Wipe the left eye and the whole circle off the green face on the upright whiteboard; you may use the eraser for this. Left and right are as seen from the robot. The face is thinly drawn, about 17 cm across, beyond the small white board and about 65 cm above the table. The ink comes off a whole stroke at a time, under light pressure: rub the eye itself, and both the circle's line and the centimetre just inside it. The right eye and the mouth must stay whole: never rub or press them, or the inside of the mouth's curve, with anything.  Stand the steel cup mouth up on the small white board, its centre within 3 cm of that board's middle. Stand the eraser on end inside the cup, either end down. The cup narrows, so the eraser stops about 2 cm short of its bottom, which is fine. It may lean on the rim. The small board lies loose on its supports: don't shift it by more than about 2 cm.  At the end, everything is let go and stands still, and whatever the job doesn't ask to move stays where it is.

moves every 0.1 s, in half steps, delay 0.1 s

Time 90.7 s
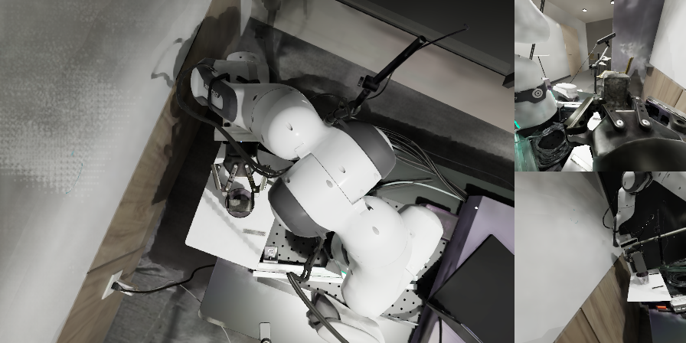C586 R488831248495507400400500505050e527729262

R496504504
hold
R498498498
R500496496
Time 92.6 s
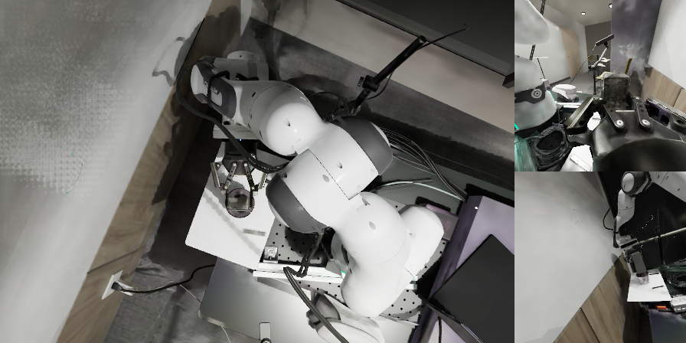C586 R488831248495506400400500505050e527730263

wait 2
R502510500
R502518500
R502528500
R500536500
R500544500
R500548502
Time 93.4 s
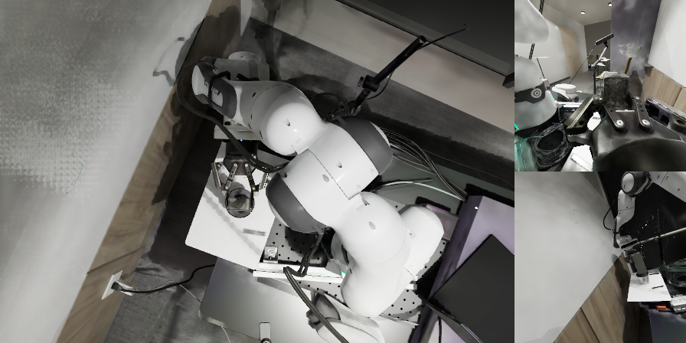C586 R488833248495507400400501505050e526730263

R500552502
R498554502
R496550504
R494546504
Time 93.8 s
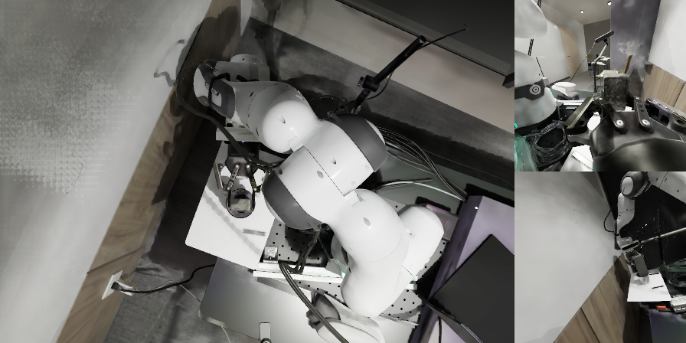C586 R489838247494507400400502506050e524732264

R492544505
R489542507
R487542507
R488540505
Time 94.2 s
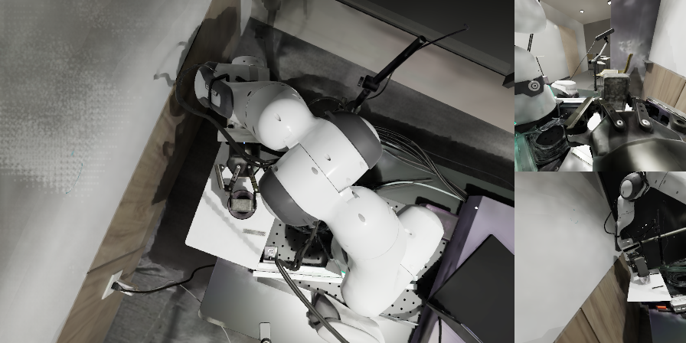C586 R489841247495507400400502506050e523734265

R488534505
R488528505
R488524505
R488522505
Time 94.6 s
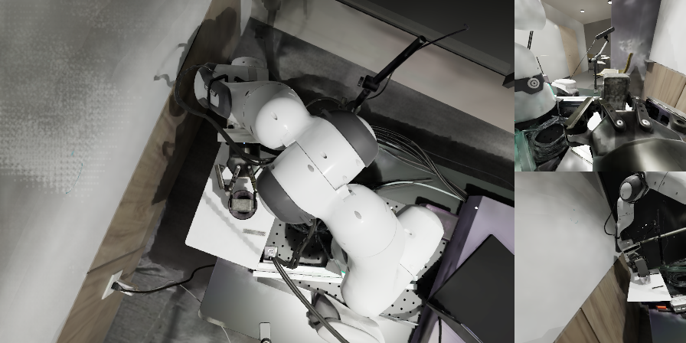C586 R489843247495507400400502505050e522736266

R488518505
R492514503
R494508504
hold
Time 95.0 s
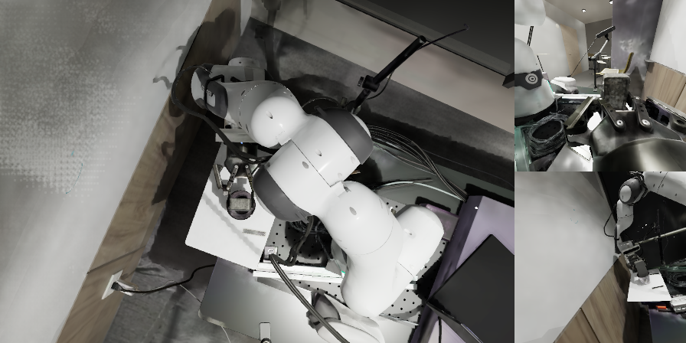C586 R488845248496506400400500504050e521738267

hold
hold
hold
hold
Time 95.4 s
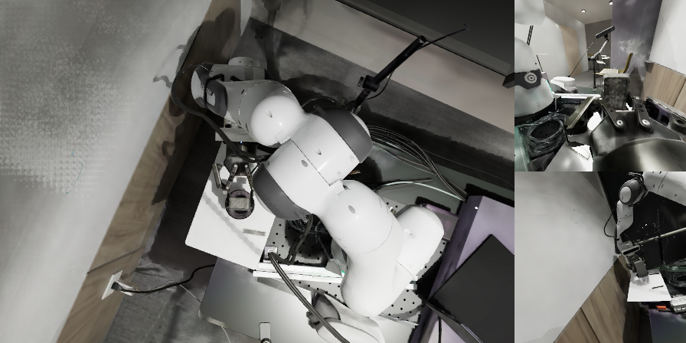C586 R488845248495506400400500505050e521738268

hold
R502498498502500500530
R502498498502500500530
R502498498502500500530
R502498498502500500522
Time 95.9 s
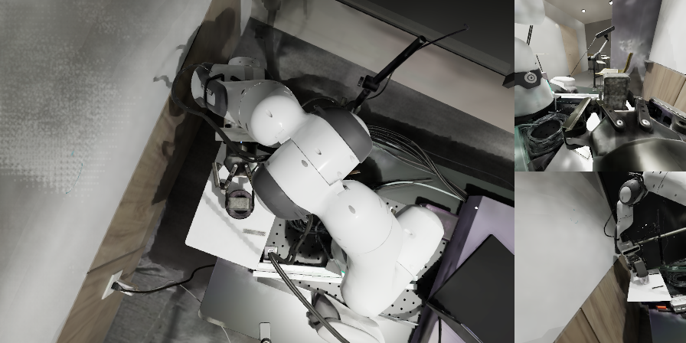C586 R488845248495507400400500505068e521738268

R502498498502500500512
R502496498
R502496498
R502496498
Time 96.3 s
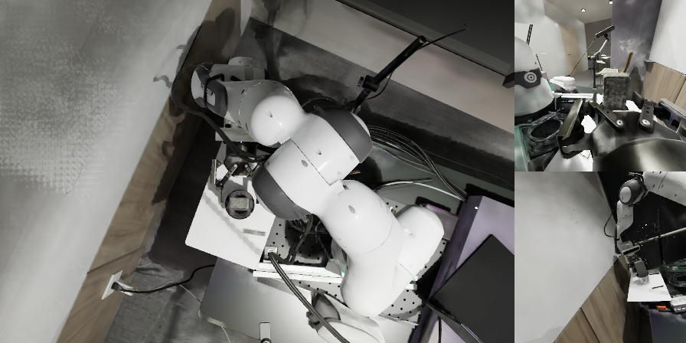C586 R488845248495507400400499505081e521738268

R502496498
R502496498
R502496496
R502498496
R502498496
R503494516
R503488536
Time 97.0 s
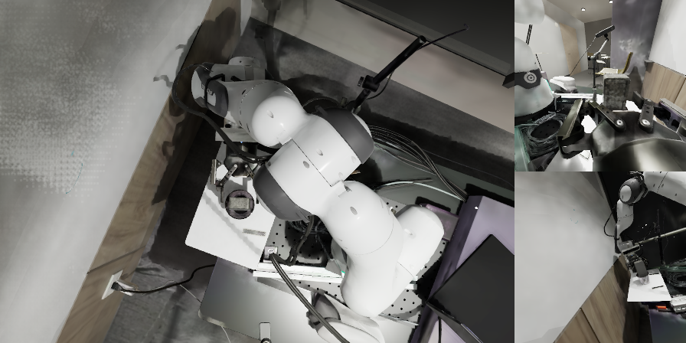C586 R488845248495507400400499505081e521737267

R504472556
R504456573
R506438581
R507428585494496496500
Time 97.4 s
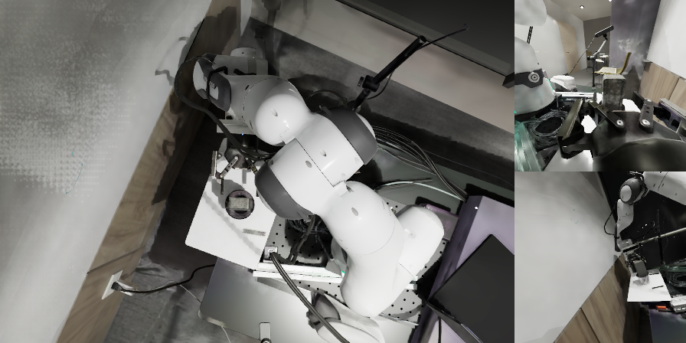C586 R488841256493509401400498507081e523736268

R506428571494496496500
R506432557494494496500
R505454537496494496500
R506474521496494494500
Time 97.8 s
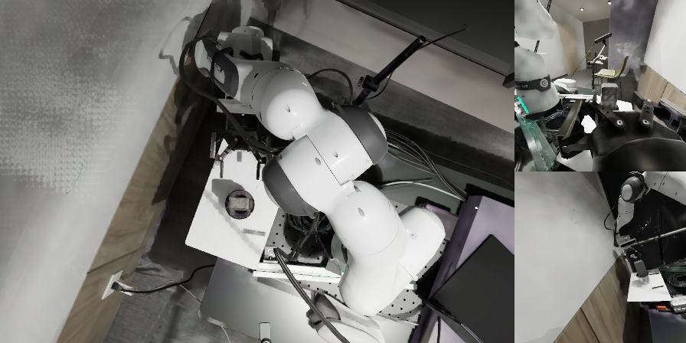C586 R488832264493509401400497507081e526735268

R507486513496494494500
R507492509494494494500
R507494509494494494500
R507494509494494494500
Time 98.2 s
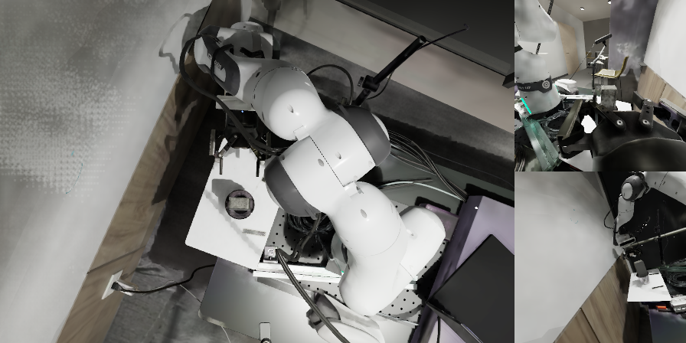C586 R488830264493509401400498507081e527734268

R505496508496496496500
R501500508
R499504508
R500506504
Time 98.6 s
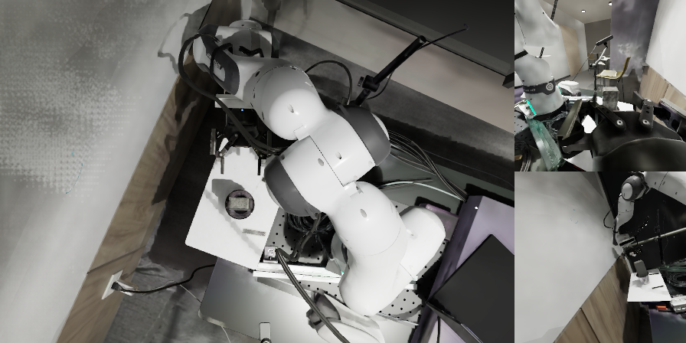C586 R489829265495508400400500505081e526735269

R498506502
hold
hold
hold
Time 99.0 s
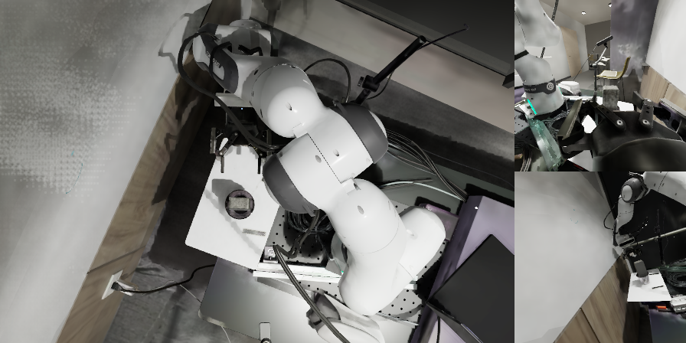C586 R489830266495507400400501505081e526736270

hold
hold
hold
hold
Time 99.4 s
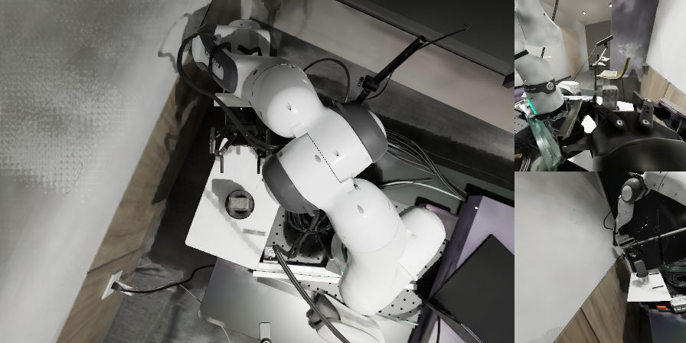C586 R489830266496507400400500504081e526736270

hold
hold
hold
hold
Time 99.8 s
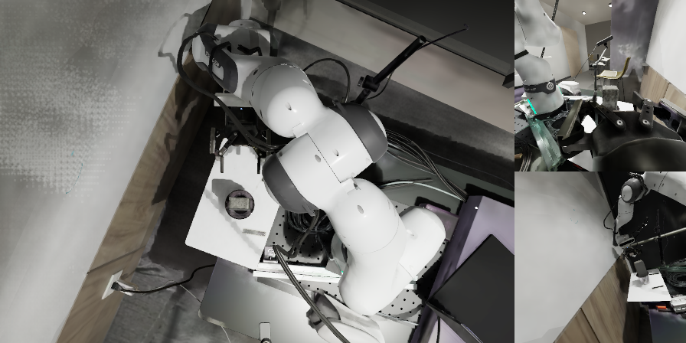C586 R489830266496507400400500505081e526736270

hold
hold
hold
hold
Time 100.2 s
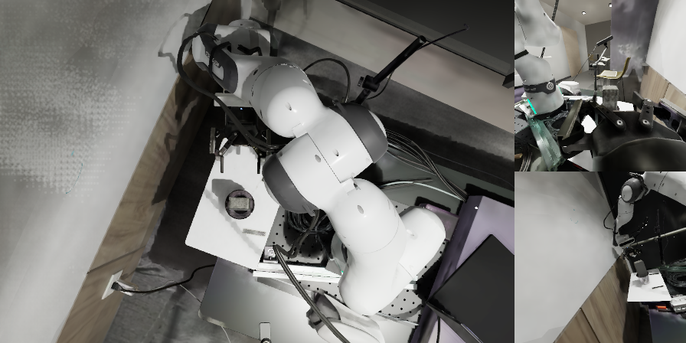C586 R489830266496507400400500505081e526736270

done
